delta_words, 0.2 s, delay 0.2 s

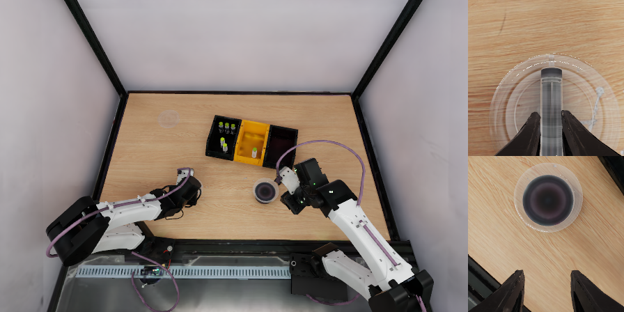R 180 810 301, -27 91 30, 73 -1 68, 36. L -174 940 382, 8 79 61, 99 0 -12, 15. Camera 968, 0 87 49, 100 0 0

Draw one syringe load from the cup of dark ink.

R open 1 L left 1 up 54 tipnear 1 ccw 1 tipright 1 close 15
